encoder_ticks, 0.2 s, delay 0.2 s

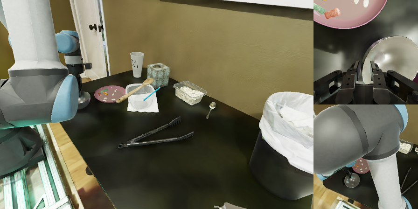R joints -294 -115 -125 -45 91 90, 281 319 54, -13 -23 -96, -39 -88 27, 20. Camera 117 -469 501, 56 60 -57, 76 -65 7
-1294,743,623,1531,3088,3072,20

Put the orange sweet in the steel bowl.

-1347,786,655,1501,3097,3146,21
